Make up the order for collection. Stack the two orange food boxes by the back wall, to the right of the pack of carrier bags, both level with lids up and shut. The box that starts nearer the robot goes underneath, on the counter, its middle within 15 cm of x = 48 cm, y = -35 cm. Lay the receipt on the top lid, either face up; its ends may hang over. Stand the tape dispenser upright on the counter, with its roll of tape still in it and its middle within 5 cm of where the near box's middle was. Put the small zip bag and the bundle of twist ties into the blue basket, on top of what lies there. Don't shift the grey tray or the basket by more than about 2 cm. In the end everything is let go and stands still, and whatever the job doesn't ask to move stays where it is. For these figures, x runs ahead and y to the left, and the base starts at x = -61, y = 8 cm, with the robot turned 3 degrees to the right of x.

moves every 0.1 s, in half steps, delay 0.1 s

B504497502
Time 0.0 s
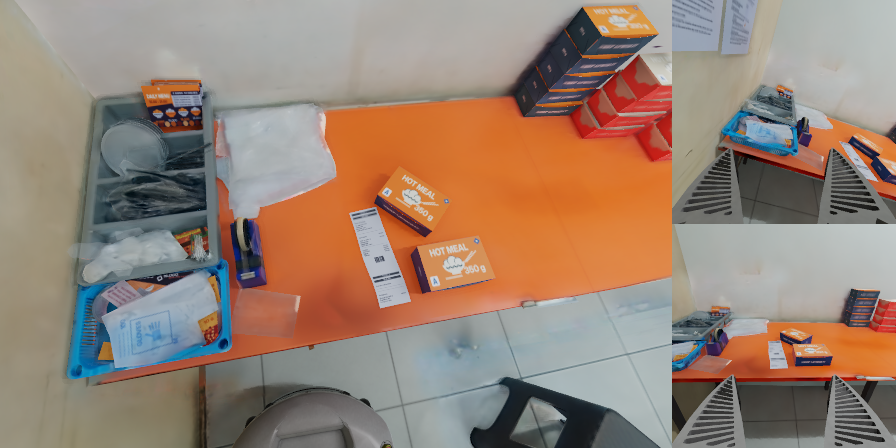C567 R569630196488535593599496514119e572590032 L443627180488531594592468522119e477591019 E500533

B509495503
B513492503
B516490503
B518488503
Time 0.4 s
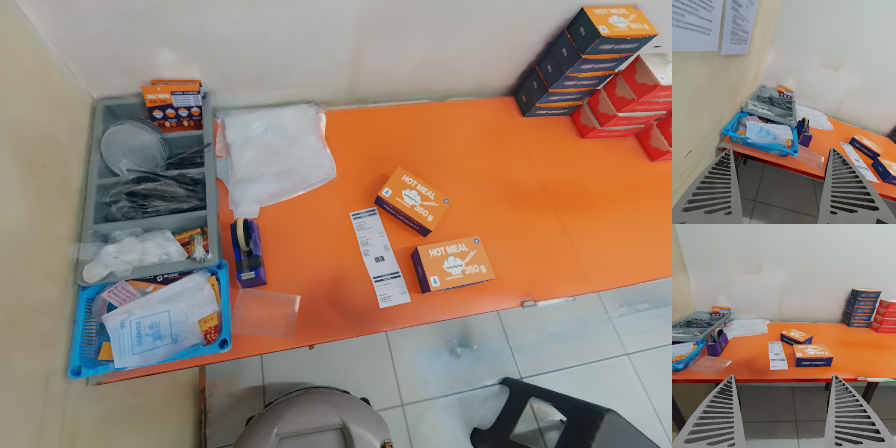C567 R569630197487535593599496515119e572590033 L443627181488531594592468522119e478591020 E500533

B519488504
B519488504
B519487503
B519487503
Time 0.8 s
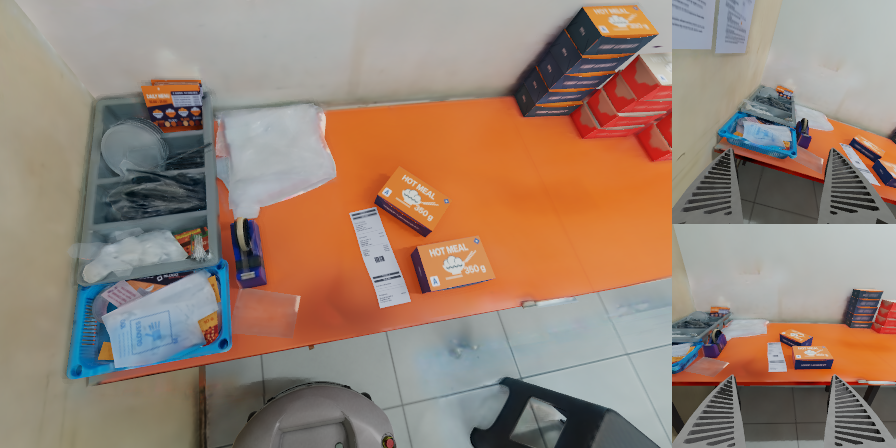C567 R570630202487535593599496515119e574590038 L444627185487531594592468523119e480591024 E500533

B519487503
B519487504
B519487504
B519487503
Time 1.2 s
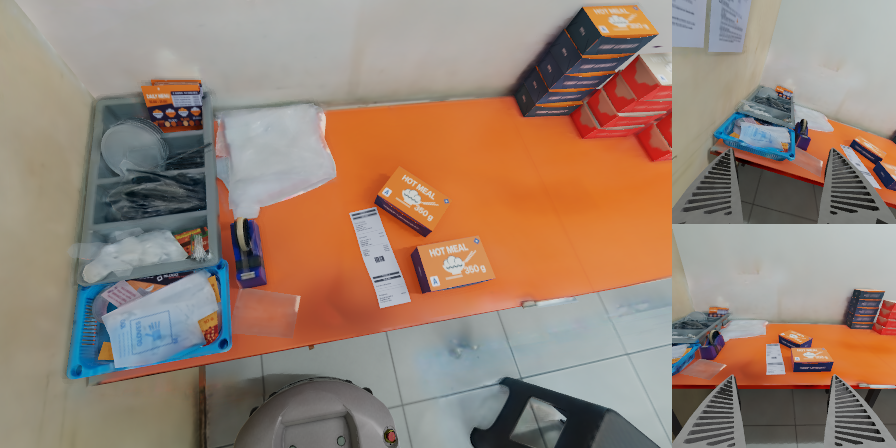C567 R572630207486535593599496516119e577590043 L446627189487531594592468523119e483591029 E500533

B519487503
B519488503
B519488503
B519488504
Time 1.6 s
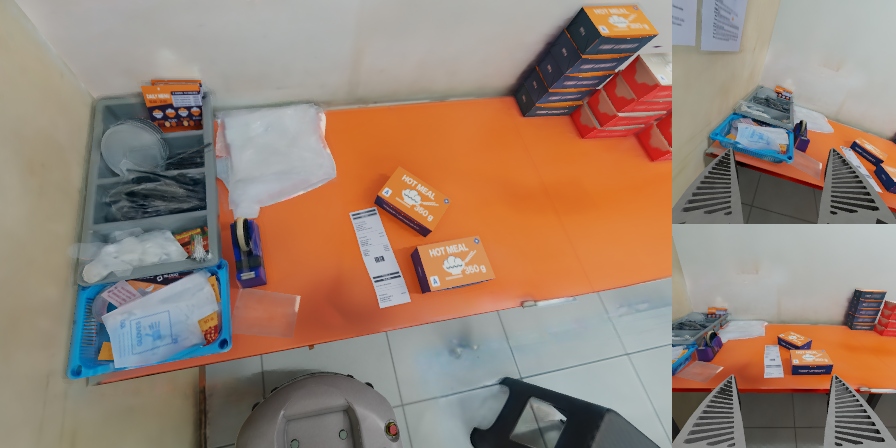C567 R573630211486535593599496517119e580590048 L448627193486531594592468524119e485591032 E500533

B519487504
B519487503
B519487503
B519487503
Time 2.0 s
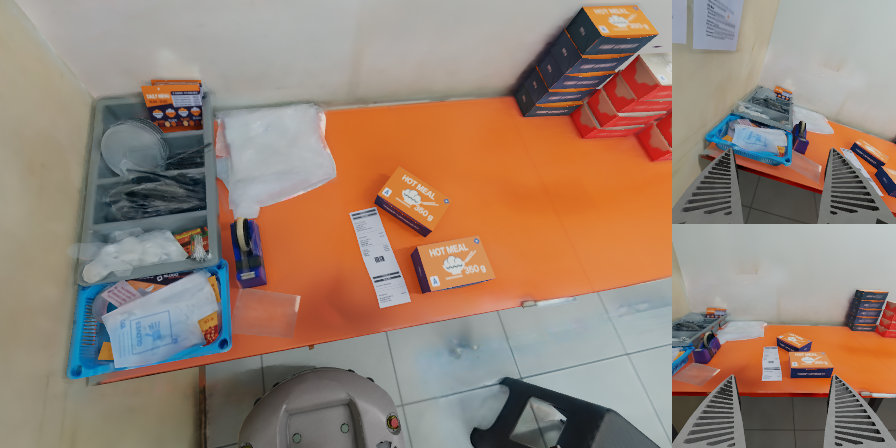C567 R575630217485535592598496517119e582590053 L449627197486531594592468525119e488591037 E500533

B519487504
B519487504
B519487503
B519487503
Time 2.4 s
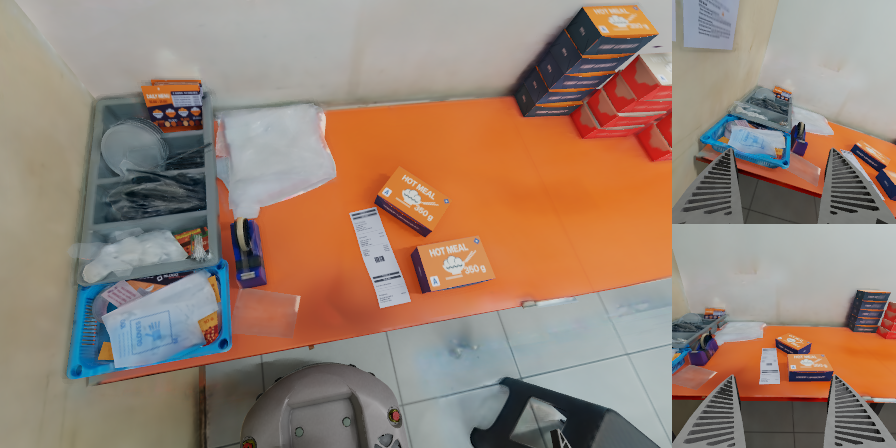C567 R576630222484535592598496518119e585590058 L451627201485531594591468525119e491591042 E500533

B519487503
B519488503
B519488504
B518488504
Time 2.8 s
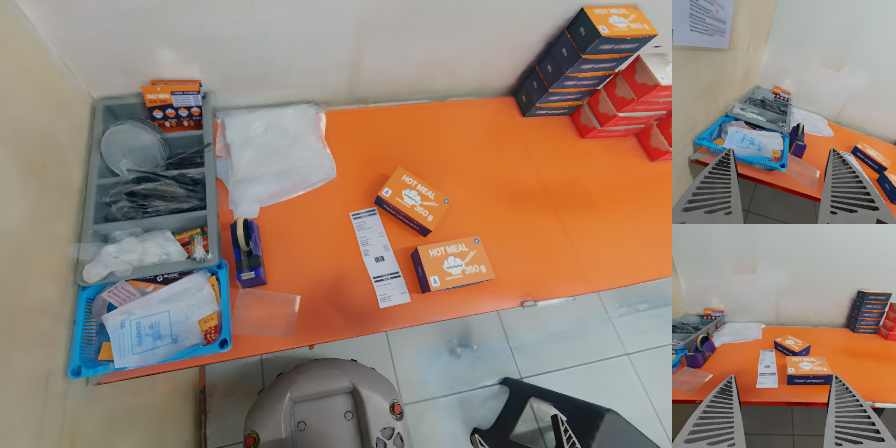C567 R578630226484535592598496518119e587590062 L452627205485531594591468526119e493591045 E500533

B518487503
B518487503
B519487503
B519487503
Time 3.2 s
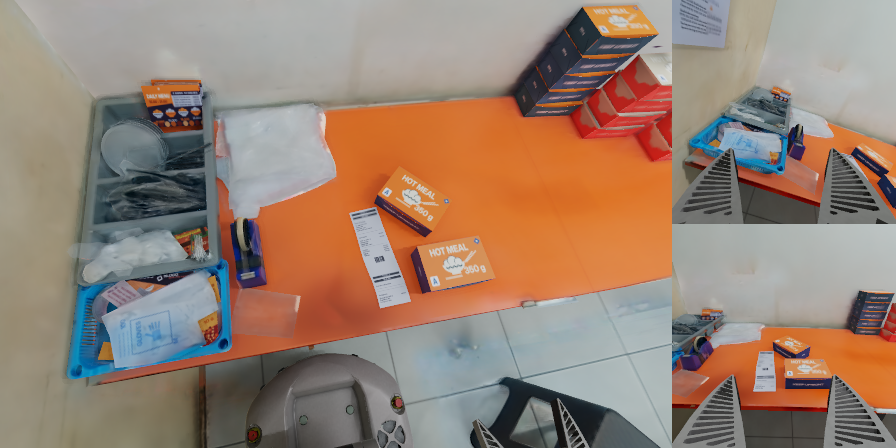C567 R579630231483535592598496519119e589590068 L454627209484531594591468526119e496591050 E500533

B519487503
B519487503
B519487504
B519487504
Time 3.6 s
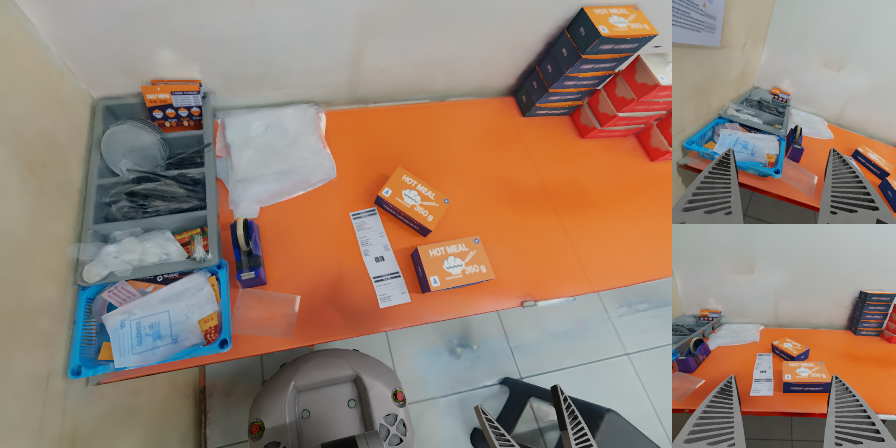C567 R580630235483535592598496520119e592590072 L455627213483531594591468527119e498591054 E500533

B519487504
B519487503
B519488503
B519488503
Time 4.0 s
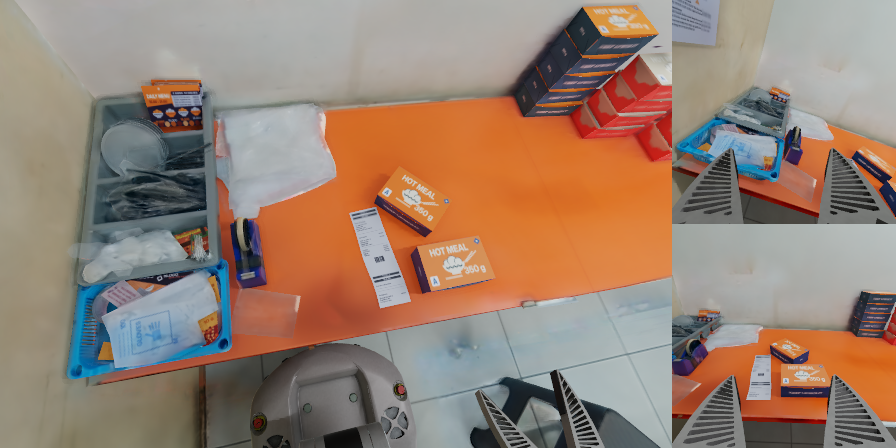C567 R582630241482535592598496520119e594590078 L457627218483531593591468527119e501591059 E500533

B519488503
B519487504
B519487504
B519487503
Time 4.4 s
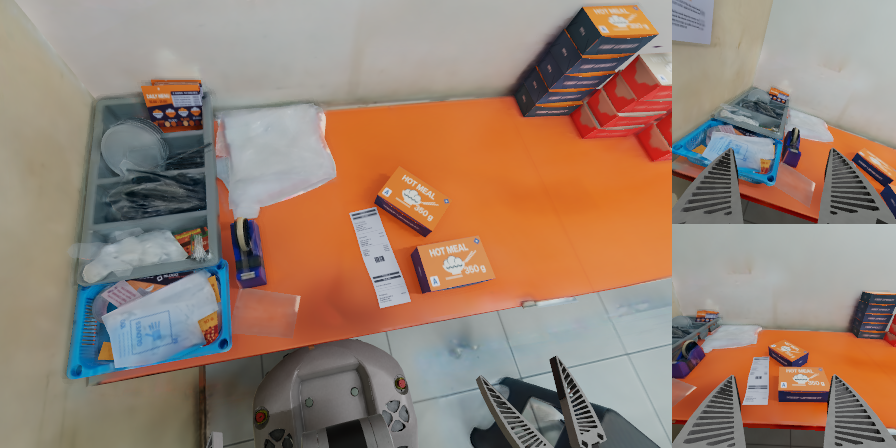C567 R583630246482535592598496521119e596590083 L458627222482531593591468528119e503591063 E500533

B519487503
B518487503
B518487503
B518487504
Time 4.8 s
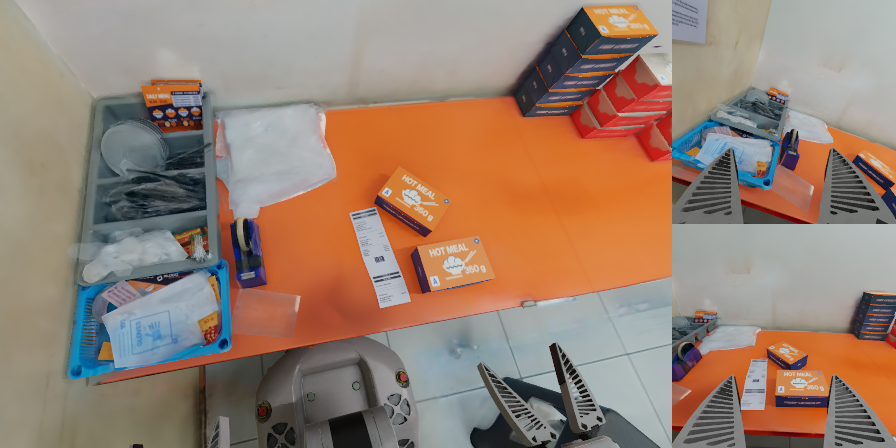C567 R584630251481535592598496521119e599590088 L460627226482531593591468528119e505591068 E500533

B519487504
B519487504
B519487503
B519487503
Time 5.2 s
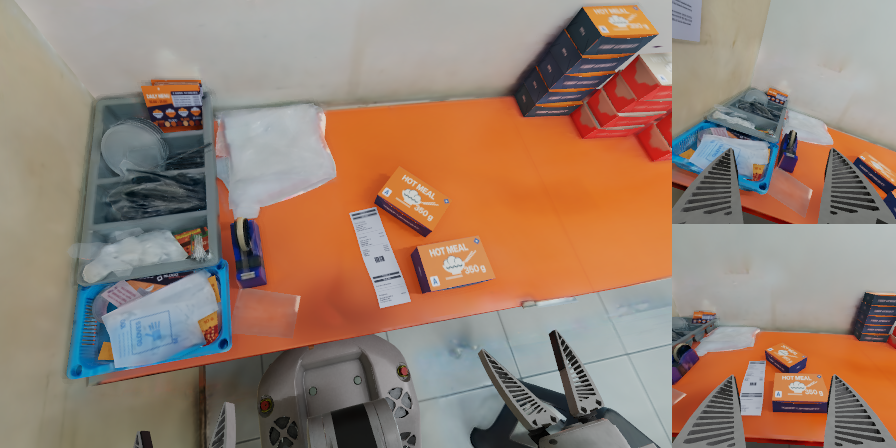C567 R586630256481535592597496522119e601590092 L461627230481531593590468529119e508591072 E500533

B519487503
B519487503
B519487503
B519488504
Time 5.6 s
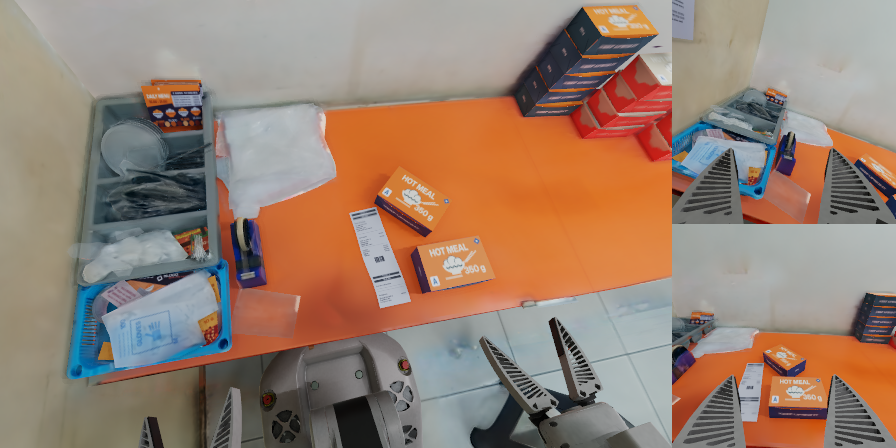C567 R587630261480535591597496523119e603590098 L462627234480531593590468530119e510591077 E500533

B519488504
B519488503
B518487503
B518487503
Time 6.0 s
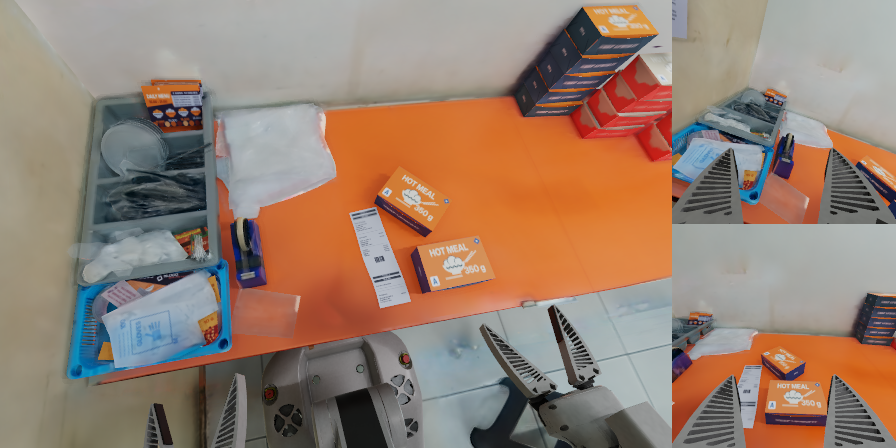C567 R588630266479535591597496523119e605590103 L463627238480531593590468530119e512591081 E500533

B518487503
B519487503
B519487504
B519487504
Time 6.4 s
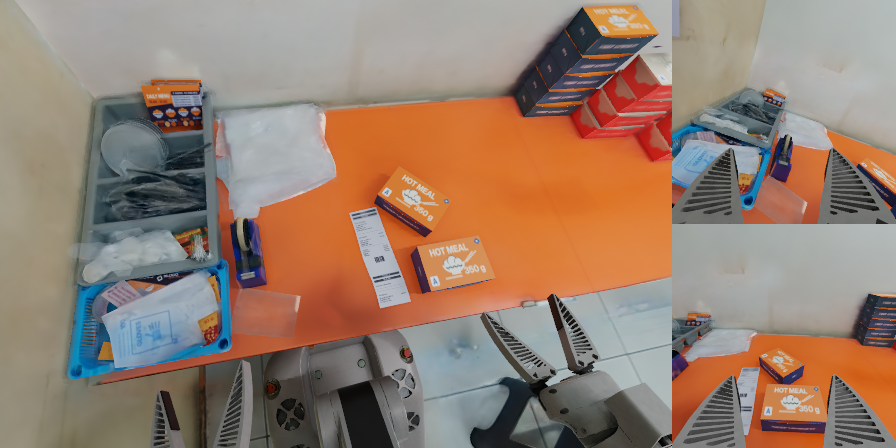C567 R589630270479535591597496524119e607590107 L465627242479531593590468531119e515591085 E500533

B519487504
B519487503
B519487503
B519487503
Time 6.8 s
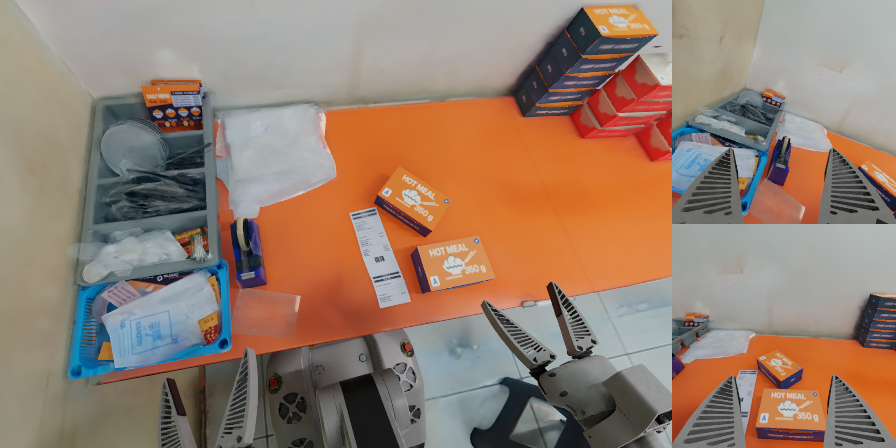C567 R590630275478535591597496525119e609590113 L466627247479531593590468531119e517591090 E500533

B519487503
B519487503
B518487503
B518487504
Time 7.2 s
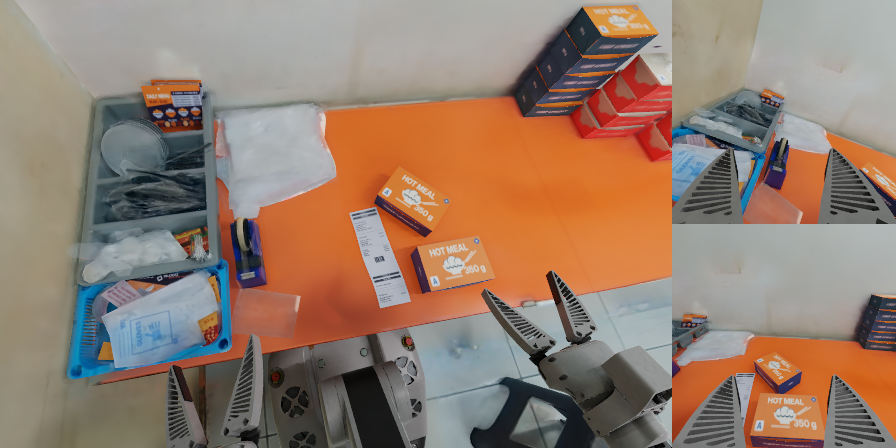C567 R591630280478535591597496525119e611590118 L467627251478531592589468532119e519591094 E500533

B518487504
B519487503
B519487503
B519487503
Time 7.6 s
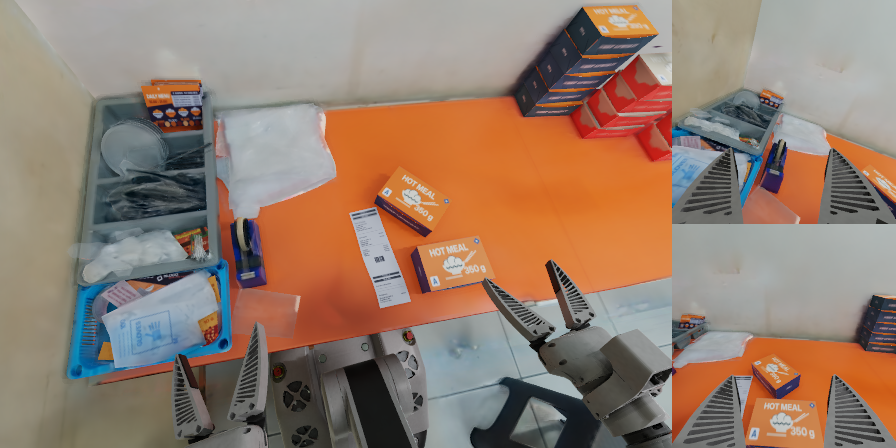C567 R592630285477535591597496526119e614590123 L469627255478531592589468532119e521591099 E500533

B519488503
B519488503
B519488504
B518487504
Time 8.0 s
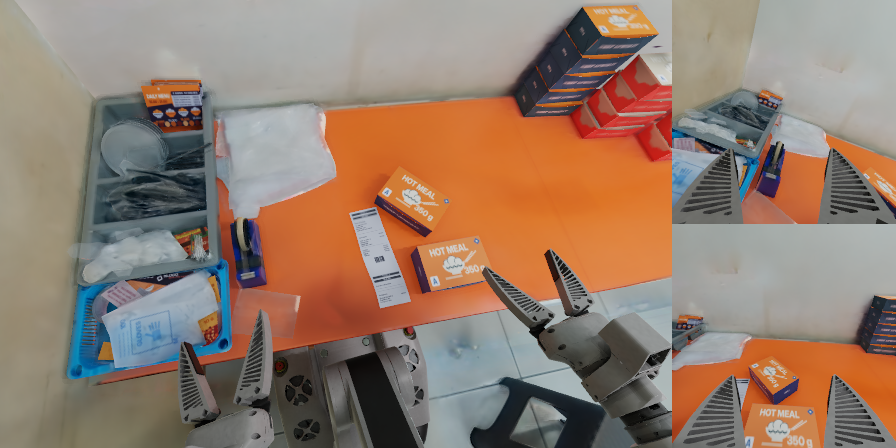C567 R593630290477535591596496526119e615590128 L470627259477531592589468533119e523591103 E500533

B518487503
B518487503
B519487503
B519487503
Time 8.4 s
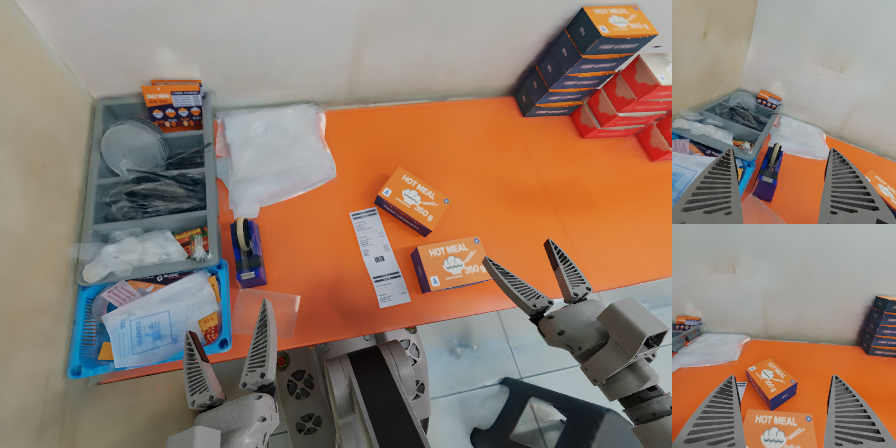C567 R594630295476535591596496527119e617590133 L471627263476531592589468533119e525591108 E500533

B519487503
B519487504
B519487504
B519487503
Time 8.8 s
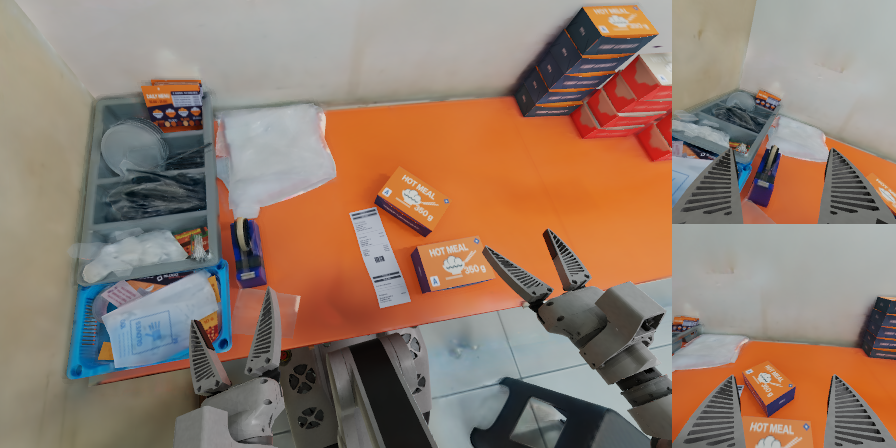C567 R595630299476535590596496527119e619590137 L472627267476531592589468534119e527591112 E500533

B518487503
B518487503
B518487503
B518487503
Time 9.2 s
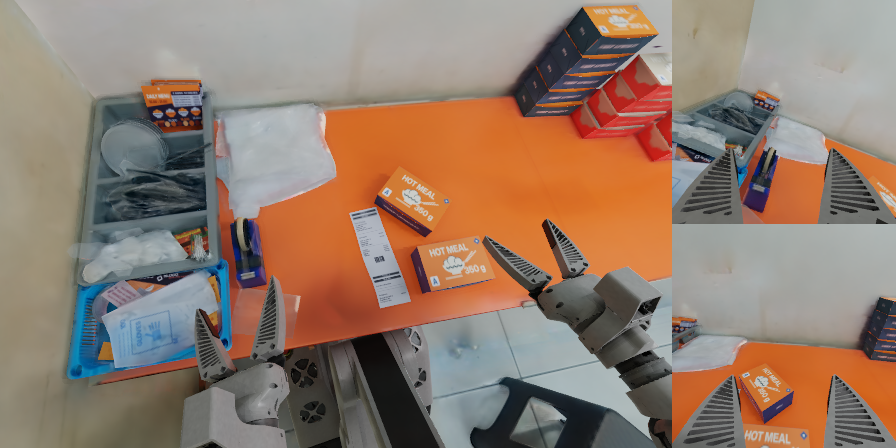C567 R596630304475535590596496528119e621590142 L473627271475531592588468534119e529591117 E500533

B519487504
B515490503
B510492502
B506495501
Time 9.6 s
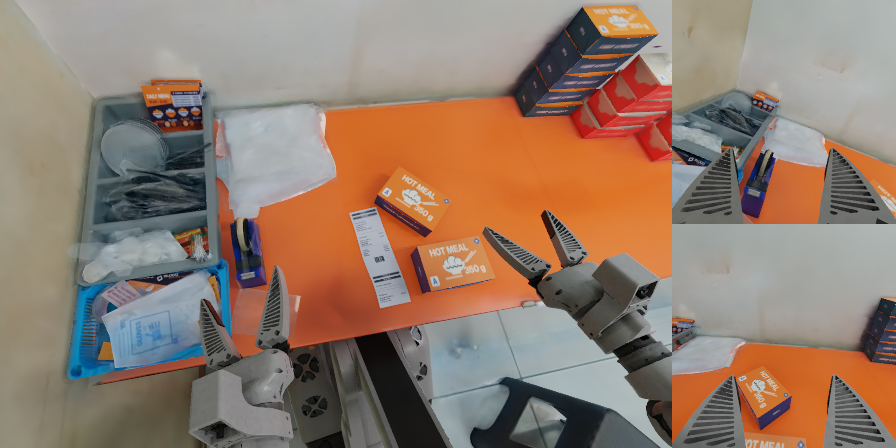C567 R597630310474535590596496529119e623590148 L474627276475531592588468535119e531591121 E500533

B503496501
hold
hold
hold
R504506499502496494460 L514506502500506506460
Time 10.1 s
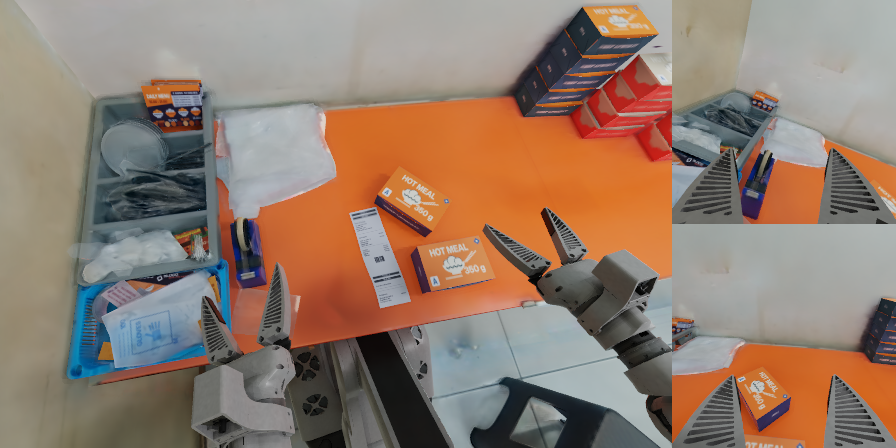C567 R597630310474535590596496529119e624590149 L474627276475531592588468535119e531591122 E500533

R507512498503490490460 L527512506500512515460
R515528498504480478460 L561528511500524529460e418482466
R520540497504472470461 L587542517499536539461e399490469
R521546498506468464470 L603550519497542545471
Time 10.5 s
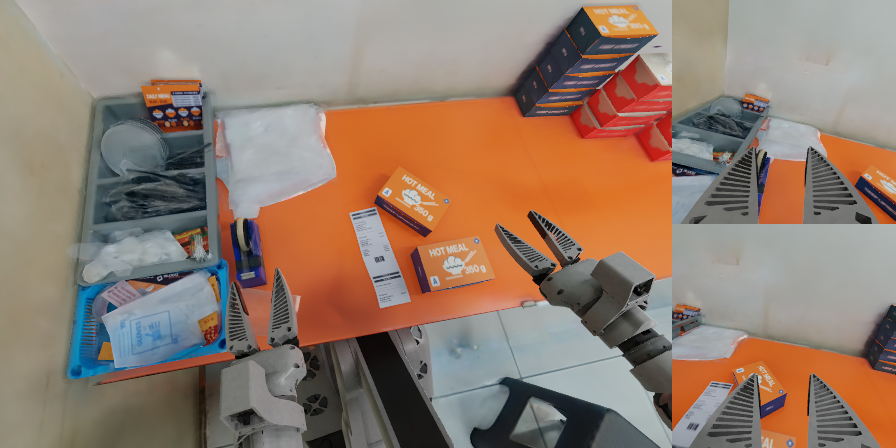C567 R599634310469537588591485538054e630591151 L482631278481528594595483525054e523590119 E500533

R523546498506466464494 L608550523499544548494
R523548498506464464500 L610548523501544548500
R521548498507464462500 L610548523499544548500
R521548498507464462500 L605546524499544548500
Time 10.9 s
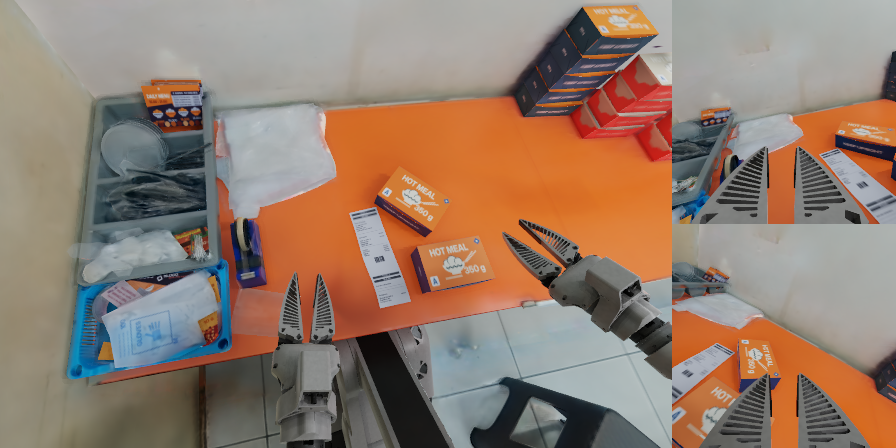C567 R605644310459542581573462557034e644593156 L503643282500527596598517495035e506593119 E500533

R524548496507464462500 L603546525501544548500
R524550496507466462500 L605546524501544548500
R524550496507466462500 L605546524501544548500
R525548499507464462500 L602552523498544549500
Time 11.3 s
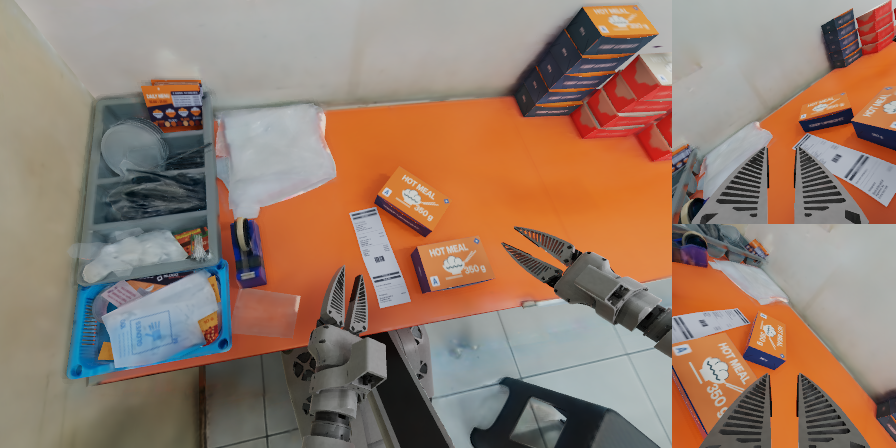C567 R610654309454551572544443569034e657593164 L524653286520531593581549466035e493602127 E500533

R525548499507464462500 L597552524498542549500
R524548496506464464500 L595550525499542548500
R524548496504464464500 L592550526501542548500
R523542498506468466500 L580544525502536544500
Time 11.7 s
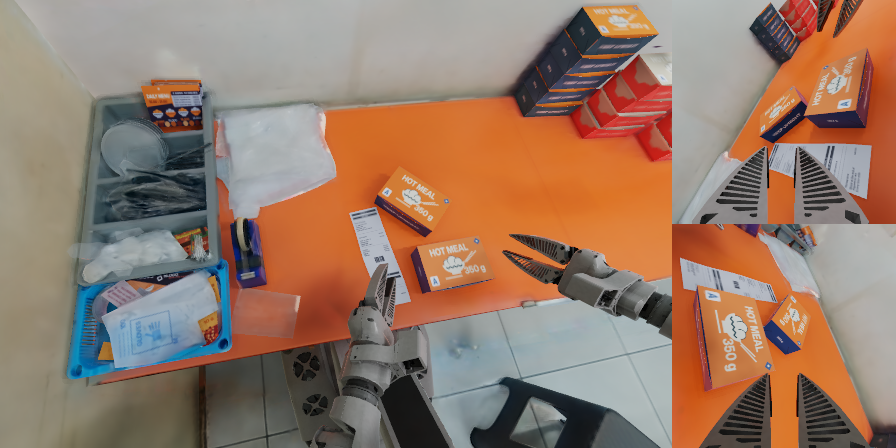C567 R616664308452561563509432573034e667592173 L545664290535543583545570445035e484612141 E500533

R521536500504472470500 L568536524501532540500
R515524498504482480500 L544524519501522527500
R509514498503488488500 L524512517500512515500
R504508499502494494500 L512506508500506506500
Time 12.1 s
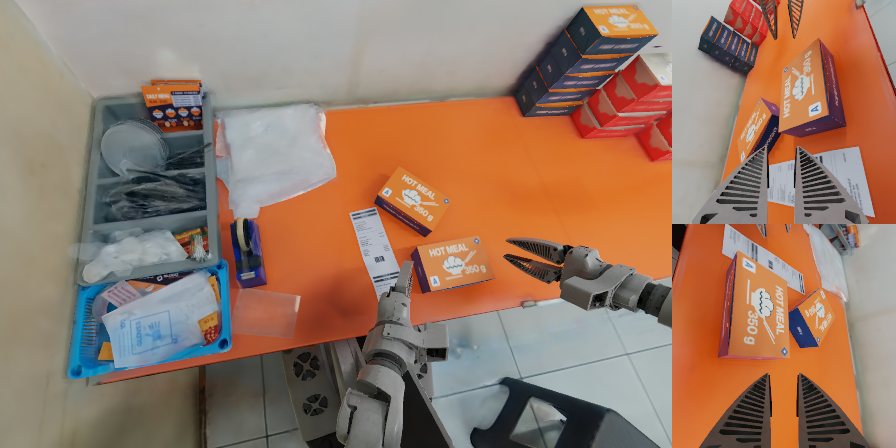C567 R620671308453568557485431570034e672590180 L558671293540551576516578439035e482621154 E500533

R502504499 L503500503
hold
L502500499
L502500499
L502500499
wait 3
R501514498 L506514500
R499526496 L508528500
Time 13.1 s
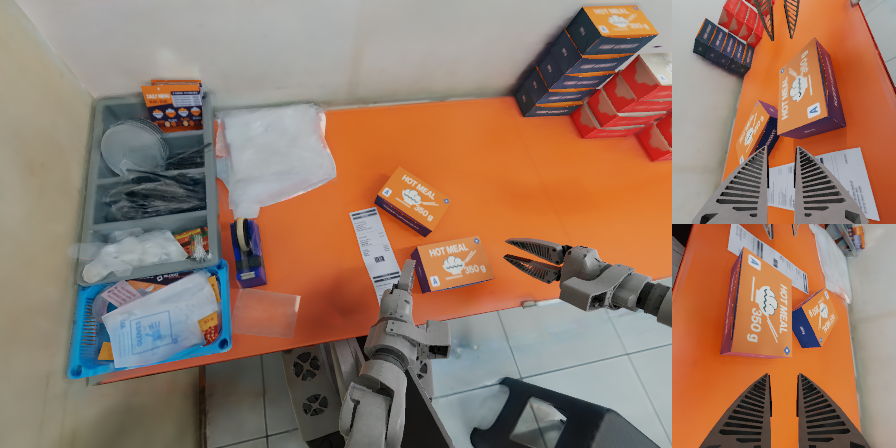C567 R620672308454568557483431570034e673590180 L558672294540552576514578439035e482622157 E500533

R490548493499502502500 L516548502500502500500
R488562492499504502500 L519562506500504500500
R487554494 L525556507
R482540497500504500500 L531542507499502498500
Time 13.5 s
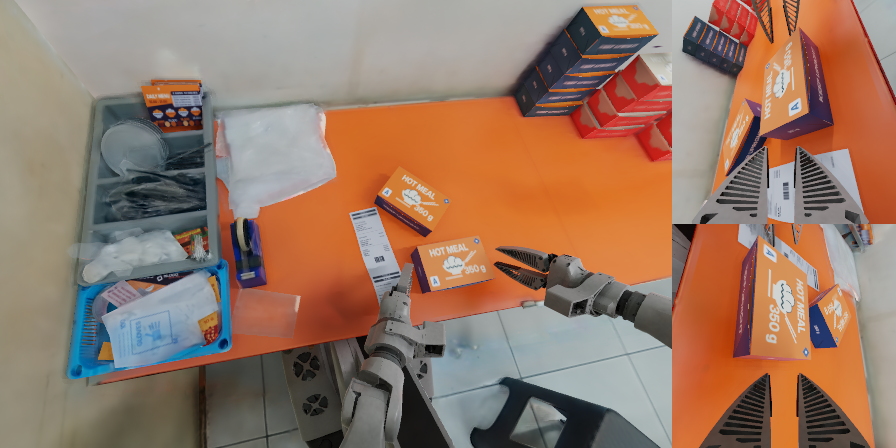C567 R618682306454568557484431570034e671593180 L561683295541552575512578439035e483623159 E500533

R474522497 L535520508
R468506497 L537506510
R471498498 L527498508
R480498498 L515498506
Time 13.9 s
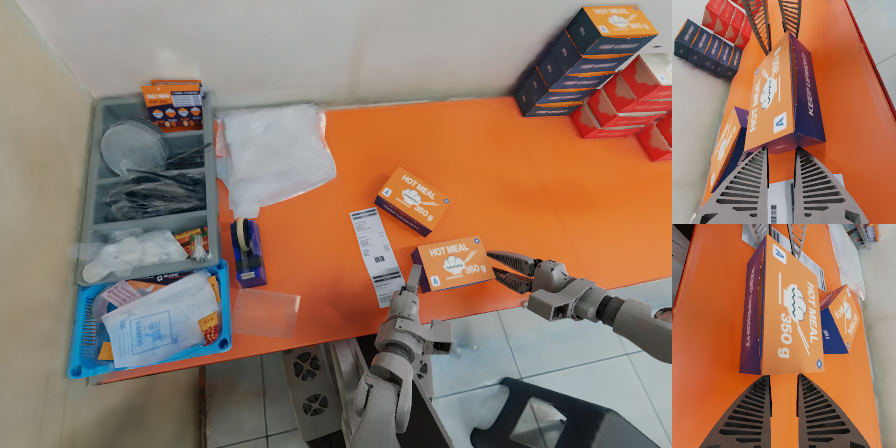C567 R614687305455569557484431571034e670595180 L567687295542552574511578438035e487626162 E500533

R484498498 L512498503
R487498496 L508498500
R487498496 L509498498
R485498496 L509498496
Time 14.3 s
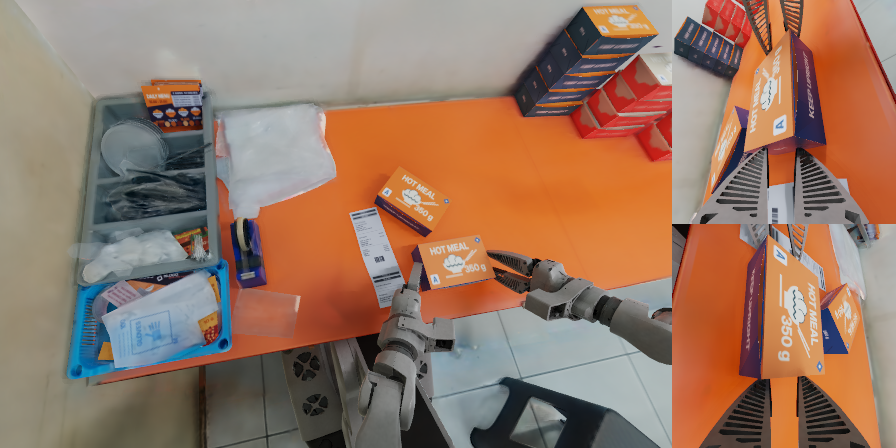C567 R614687306456569558485431571034e669595180 L568687297541552575512578439035e488626163 E500533

R485498496 L509498496
R487498496 L509498496
R487498494 L509498496
R487498494 L509496496
R481490494 L513490498
R477482493 L517482499
R479462494 L517462499
R483446495 L520442495
R481428493 L520424495
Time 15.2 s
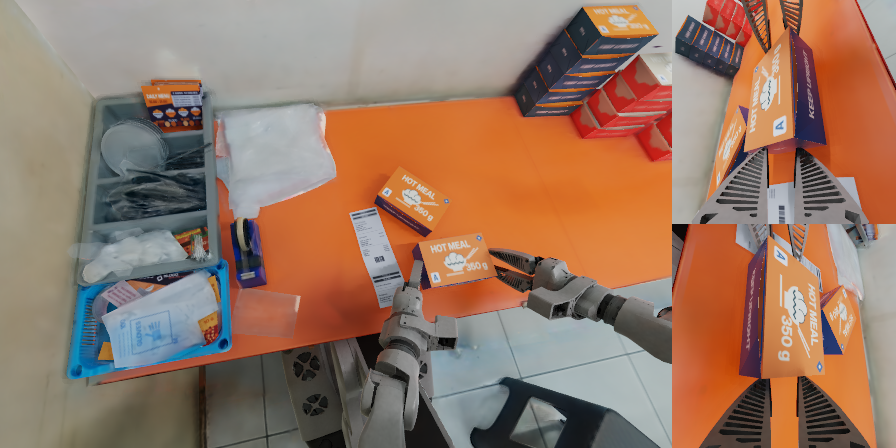C567 R613682306457569558484431571034e669594179 L568683297540553575511578439035e489627163 E500533

R479414492 L520412495
R472418517 L510414522
R466430540 L504424545501502498500
R457452577 L496448580502500501500
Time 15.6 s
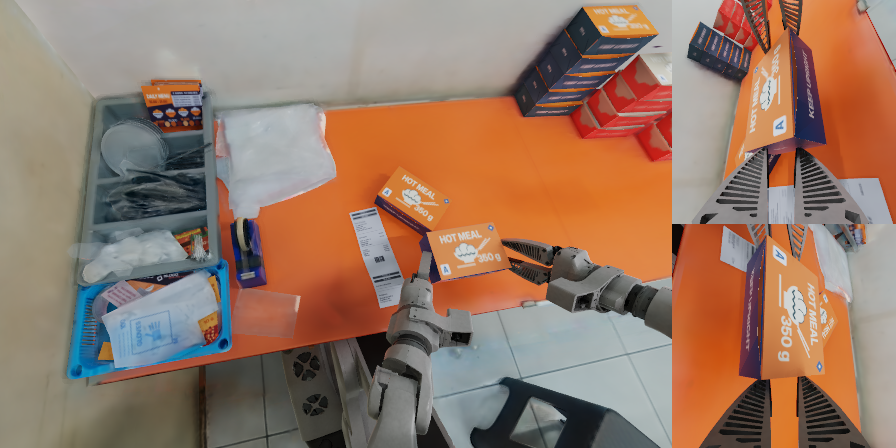C567 R613668309457570558485432571034e671592180 L568669300540554574511578438035e491627165 E500533

R451474598 L489470603502498501500
R448486608501498504500 L486484613
R452486611 L491484612501498498500
R453484611 L493484610500500500500
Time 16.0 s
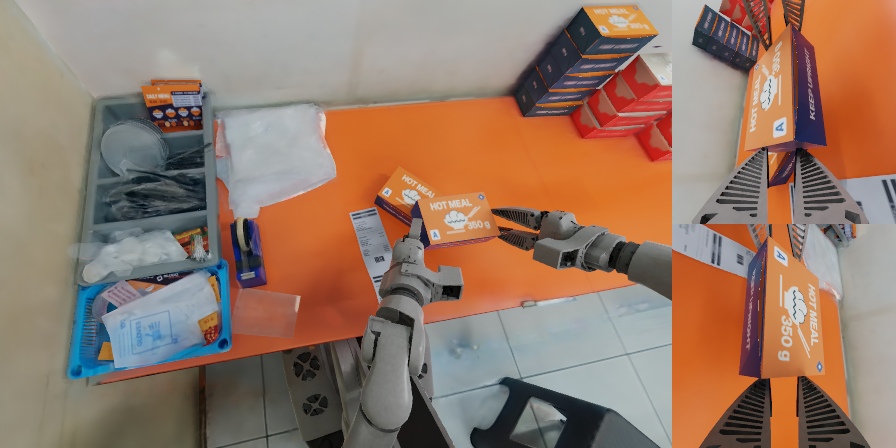C567 R607665328457570558486432572034e674599199 L562666320536555575511578438035e493631182 E500533

R455484612 L495484611500500500500
R455484612503498503500 L495484611
R457482614 L497482612502500499500
R459478615 L499480612502500501500
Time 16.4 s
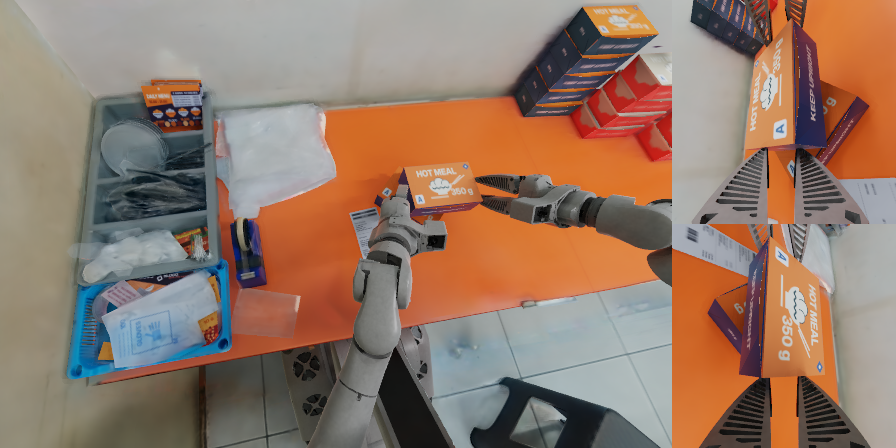C567 R601666349457570558486432572034e674603223 L556667342533557576511577437035e494631202 E500533

R460474618 L501476613
R458472619503500503500 L498476614502502499500
R454468618 L497476613504500501500
R455468620505498504500 L498476614
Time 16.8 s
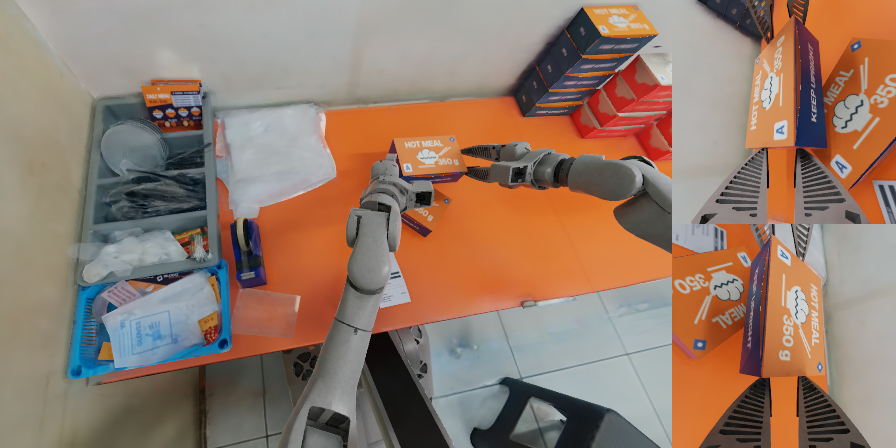C567 R596667371458570558486433573035e667606244 L551667364529558576510577437035e494625221 E500533

R453470620505498506500 L497476613502500499500
R454484601503498505500 L499490598
R460500582 L502504582502500501500
R467526551 L508530550
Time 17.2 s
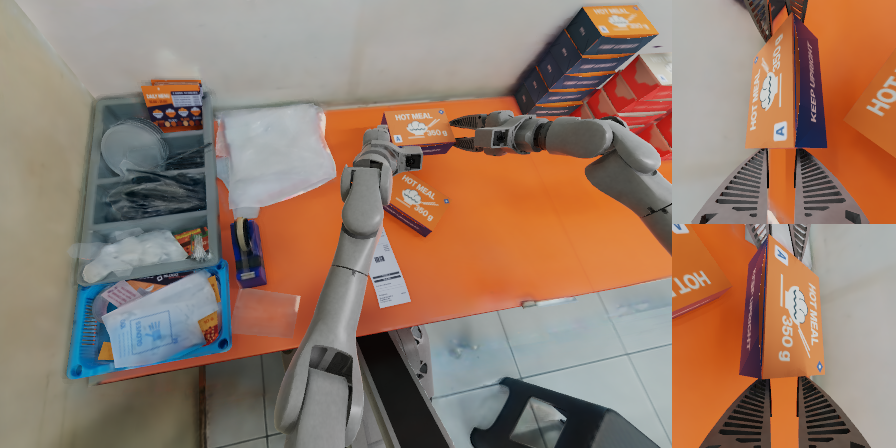C567 R592667390459570559487432572035e654609260 L547667383527558577510578438035e495616238 E500533

R471544529 L515544527
R477556508 L521556508
R479558500 L521556500
R480550496 L523548498
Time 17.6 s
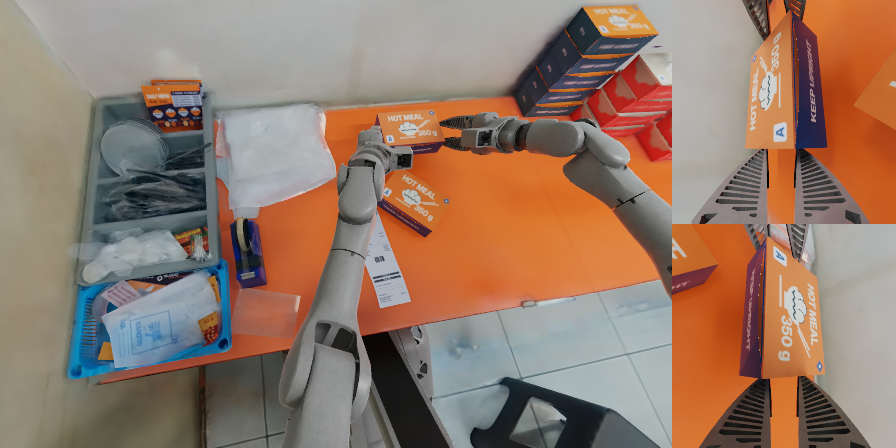C567 R590678398458569559487431572035e645611265 L545678390526558577510578438035e496609246 E500533

R480540496 L523538498
R480522496 L523520498
R480512496 L523508498
R480502496 L523500500e499488510
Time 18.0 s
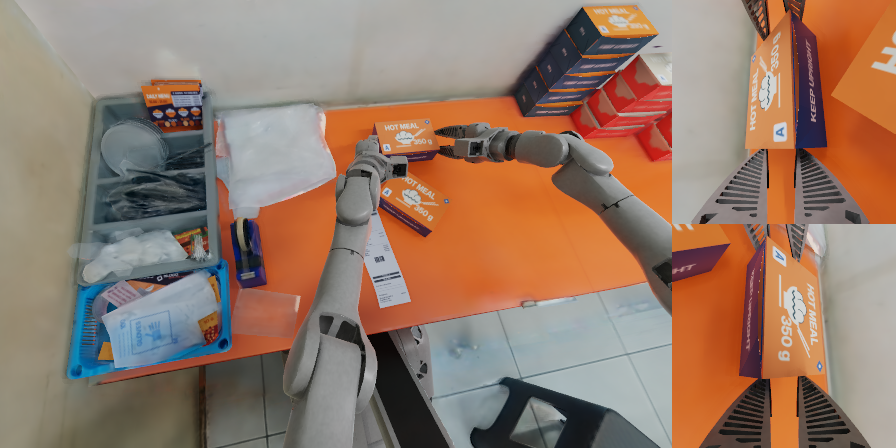C567 R590686398458569559487432572035e642612266 L545686390526558577510578438035e498606248 E500533

R480496496 L523494500e498490508
R476494495 L517494499
R476494495 L517494499
R476494495 L517494499
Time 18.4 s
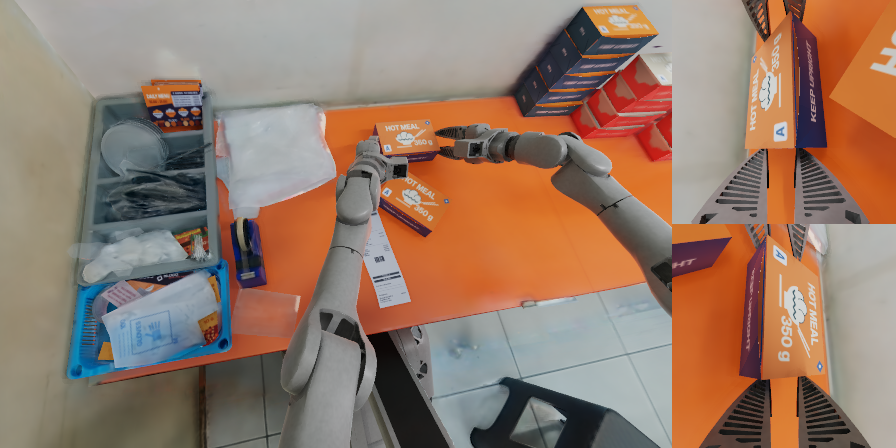C567 R591687398459570559487432572035e642613266 L545687390526558577510578438035e497605250 E500533

R476494495 L519494499
R476494495 L519494499
R476494495 L519492499
R478494496 L520492497
R478494496 L520494497
R476494495 L520496497
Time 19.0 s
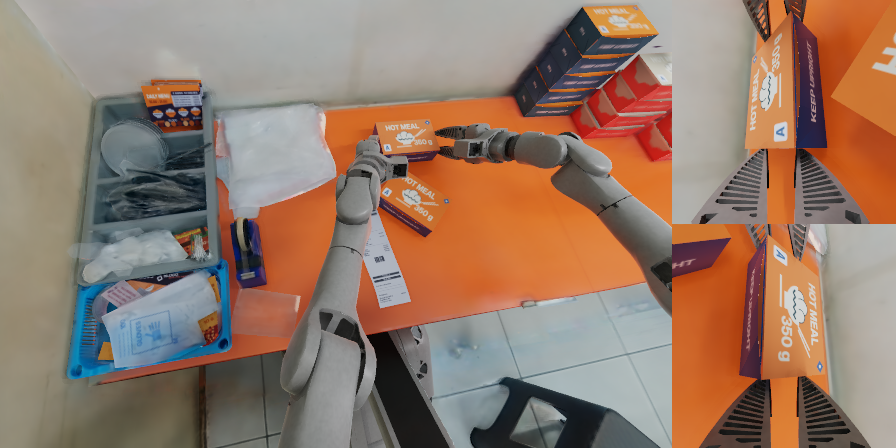C567 R591686398459569559487431572035e642613266 L545686390526558577510578438035e497605250 E500533

R476494495 L520496497
R476494495 L520494497
R476494495 L519494499
R492496498 L505496497
R508498500 L493496496
R530480496 L475480485
R546462490 L460468474
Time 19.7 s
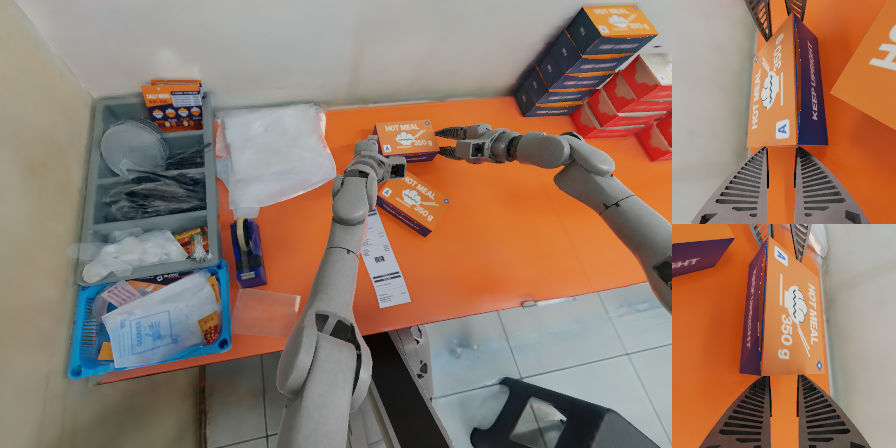C567 R592686398457569558487431571035e644612265 L544685390528557577509578438035e495606248 E500533

R544438471502502501500 L464446458
R532422453 L475428449498500499500
R520444416502512501500 L490438447498512501500
R509466390503522503500 L496460449494522505500
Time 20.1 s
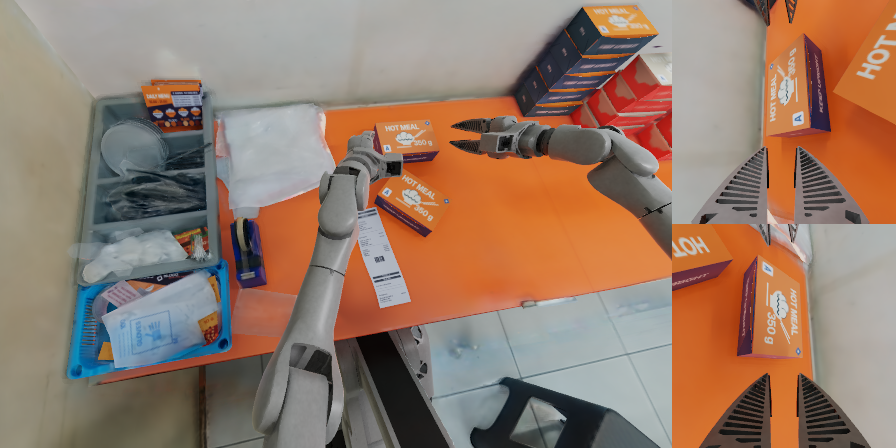C567 R599670393458566562490429570035e655609257 L539672382530558576508578438035e487614238 E500533

R494506355503528505500 L507478454494532507500
R489524343505532506500 L512488460493538509500
R487534336505534506500 L511494463493540509500
R487526342504536507500 L510496465493540509500
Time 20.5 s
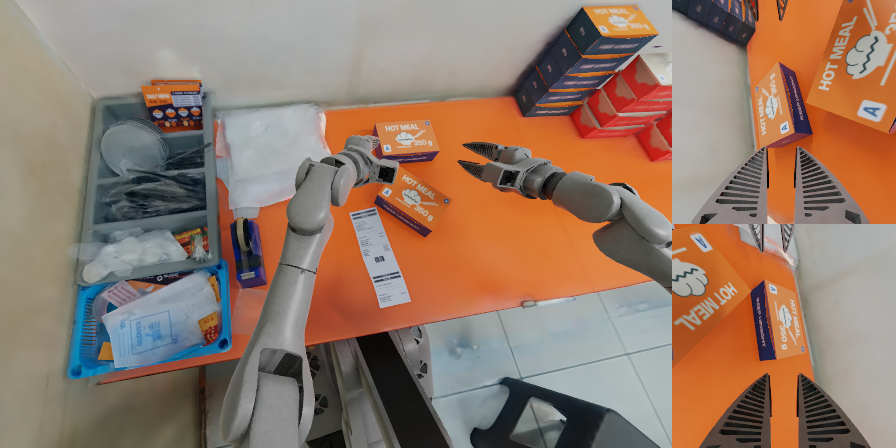C567 R599666369470560574507424565035e665611232 L540669373543563565489575434035e478611237 E500533

R487522349505536510500 L512500464493540509500
R485524350507536510500 L512502466493538509500
R491522366505534510500 L509504469495534509500
R493518386504530509500 L510504474496532507500
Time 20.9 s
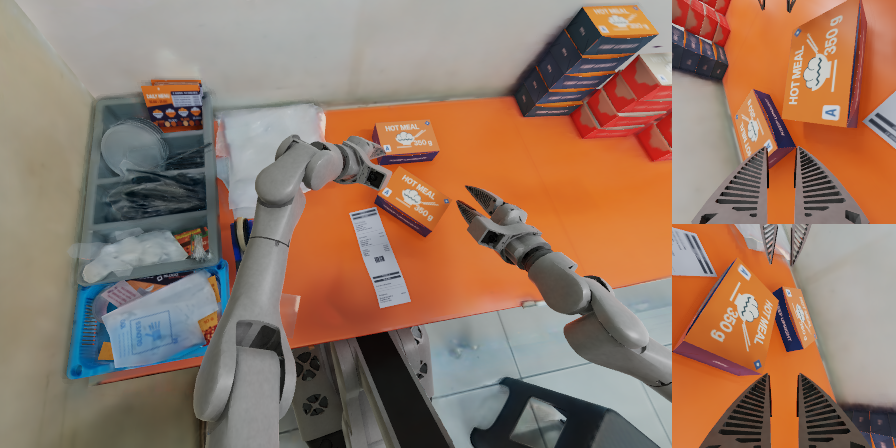C567 R596670340486554583526421555035e660617207 L543670365555569548467570437035e473601244 E500533

R497512422502520507500 L507500481497522503500
R498512449501514504500e459504438 L509492492499512502500
R499506475501508502500e471504463 L509494496
R496510484 L509496498
